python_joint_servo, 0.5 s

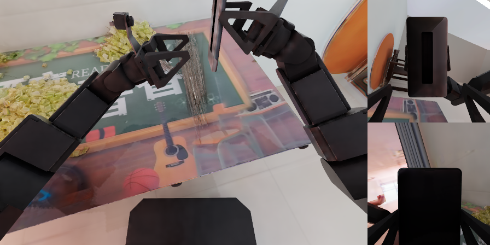R joints -33 23 26 -90 -89 46 33, 547 -47 278, 10 93 36, 96 0 -28, 82. L joints 32 -28 -39 87 79 -50 -13, 529 25 220, 11 -92 37, -96 1 30, 99. Torso joints 120. Base. Camera 220 25 441, 50 0 -87, -1 -100 -1
right.servo_j([-0.579, 0.403, 0.456, -1.562, -1.549, 0.804, 0.574])
right.gripper.move(0.082)
left.servo_j([0.563, -0.480, -0.676, 1.523, 1.372, -0.866, -0.228])
left.gripper.move(0.099)
torso.move(0.120)
base.move(0.000, 0.000, 0.000)

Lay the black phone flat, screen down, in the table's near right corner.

right.gripper.move(0.070)
left.servo_j([0.573, -0.437, -0.677, 1.523, 1.340, -0.817, -0.228])
left.gripper.move(0.100)
